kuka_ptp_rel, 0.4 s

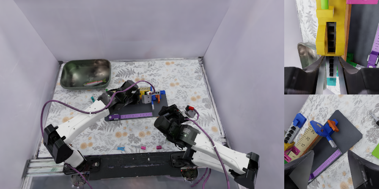R joints 56 53 46 -48 59 92, 229 -187 203, 88 -23 -42, -45 -67 -59, 68. L joints -49 96 89 -43 -12 50, 332 24 216, 57 -32 -76, -81 -3 -59, 22. Camera -81 -27 966, 48 -3 -88, -4 -100 1

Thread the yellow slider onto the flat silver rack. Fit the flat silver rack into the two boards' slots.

R: PTP_REL {A1 2.17, A2 -1.54, A3 -11.34, A4 9.40, A5 -0.75, A6 0.41}
R: GRIP(68.5)
L: PTP_REL {A1 2.88, A2 5.09, A3 6.45, A4 -8.26, A5 7.11, A6 -2.42}
L: GRIP(0.0)
